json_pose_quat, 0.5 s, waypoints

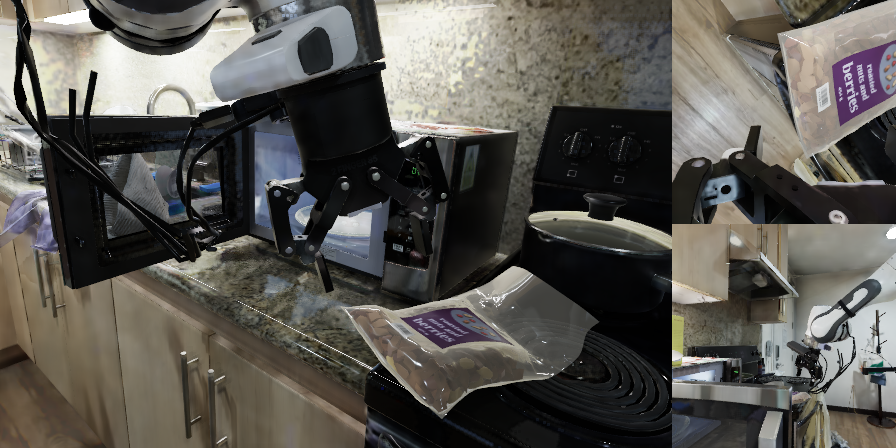R 593 -209 190, 27 -14 -95, 85 -44 30, 88. Camera 333 -433 336, 65 70 -29, 74 -67 5
{"arm": {"position": [0.593, -0.209, 0.190], "rotation": [0.131, 0.843, 0.515, 0.081], "gripper": 0.088}}

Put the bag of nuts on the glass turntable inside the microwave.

{"arm": {"position": [0.595, -0.214, 0.144], "rotation": [0.233, 0.811, 0.515, 0.151]}}
